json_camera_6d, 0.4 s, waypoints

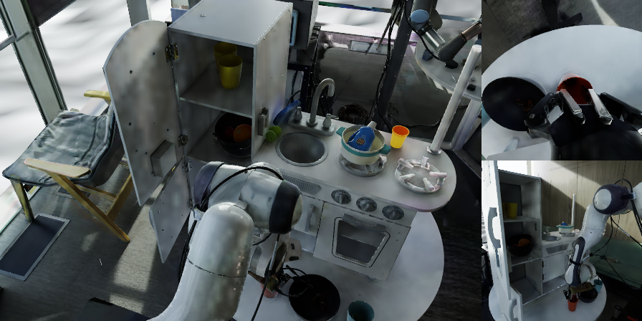R 101 411 1364, 0 74 67, -73 -46 50, 41. Camera 853, 0 -73 -69
{"arm": {"position": [0.101, 0.411, 1.364], "rotation": [-0.681, 0.487, -0.547, -0.732, -0.458, 0.504], "gripper": 0.041}}

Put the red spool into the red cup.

{"arm": {"position": [0.100, 0.408, 1.365], "rotation": [-0.679, 0.503, -0.534, -0.734, -0.469, 0.491], "gripper": 0.038}}
